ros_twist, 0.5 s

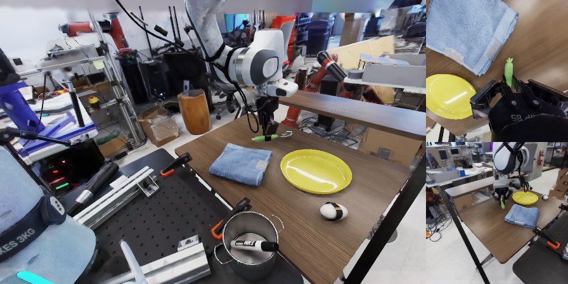R 641 65 35, -1 1 -100, 51 86 0, 20. Camera 174 -333 419, 43 73 -53, 80 -58 -15

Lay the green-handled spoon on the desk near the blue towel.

twist: {linear: {x: 0.000, y: 0.000, z: -0.024}, angular: {x: 0.00, y: 0.00, z: 0.00}}
gripper: {position: 0.000}
